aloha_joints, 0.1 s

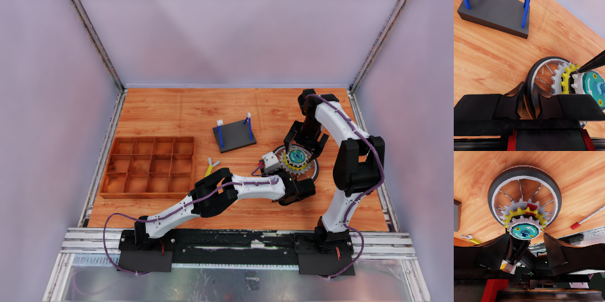R joints 9 105 86 -72 1 38, 302 -239 104, -2 -1 -100, -50 -87 2, 82. L joints -74 146 116 -54 -67 -103, 274 -144 27, 90 21 -39, 35 -89 31, 23. Camera -181 8 936, 51 3 -86, 2 -100 -2
[-1.298, 2.544, 2.022, -0.938, -1.175, -1.798, 0.26, 0.151, 1.830, 1.500, -1.249, 0.019, 0.669, 0.93]

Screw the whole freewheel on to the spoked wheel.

[-1.298, 2.544, 2.022, -0.938, -1.175, -1.798, 0.20, 0.217, 1.874, 1.550, -1.266, 0.015, 0.053, 0.94]
